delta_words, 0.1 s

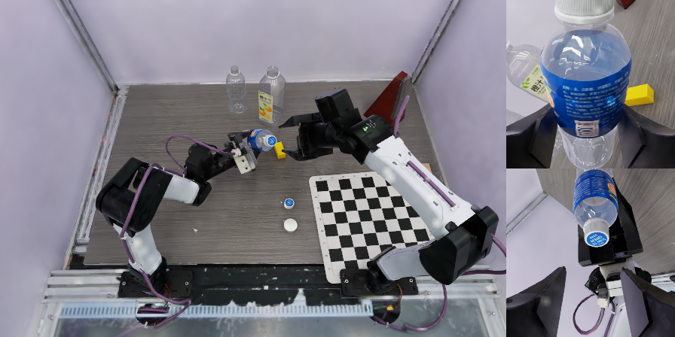R 63 682 480, -44 73 52, 12 62 -78, 55. L -20 799 554, 86 -2 51, 38 68 -62, 57. Camera 949, -3 87 50, 100 3 0

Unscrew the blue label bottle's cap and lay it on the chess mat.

R left 4 down 4 away 2 tipaway 1 tipright 1 open 1 L left 1 away 2 ccw 1 close 40
